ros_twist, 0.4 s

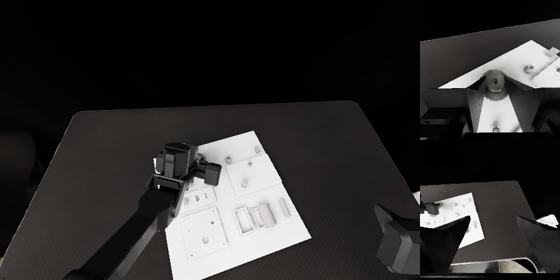R 351 -253 282, 76 0 -65, -2 -100 -2, 86. L 554 122 59, 76 -18 -63, -23 -97 0, 29. Camera 273 48 605, 55 5 -84, 3 -100 -3

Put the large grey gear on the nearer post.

right_twist: {linear: {x: 0.000, y: 0.000, z: 0.000}, angular: {x: 0.00, y: 0.00, z: 0.00}}
right_gripper: {position: 0.086}
left_twist: {linear: {x: -0.001, y: -0.001, z: -0.013}, angular: {x: -0.01, y: 0.00, z: 0.01}}
left_gripper: {position: 0.000}
